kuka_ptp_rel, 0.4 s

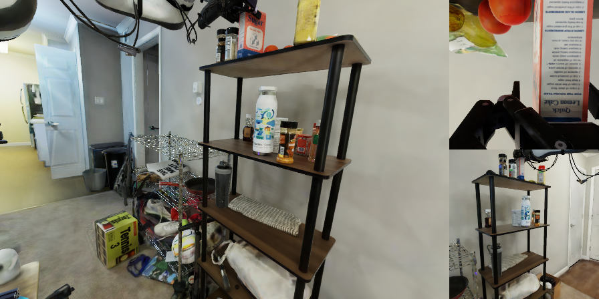R joints -12 13 21 -61 -36 144 32, 787 23 488, 94 -19 -27, 20 98 0, 68. Camera 217 -462 167, 67 71 -22, 73 -68 4

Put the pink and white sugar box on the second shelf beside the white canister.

PTP_REL {A1 0.33, A2 0.34, A3 -0.24, A4 0.49, A5 -0.40, A6 -0.24, A7 0.05}
GRIP(27.9)
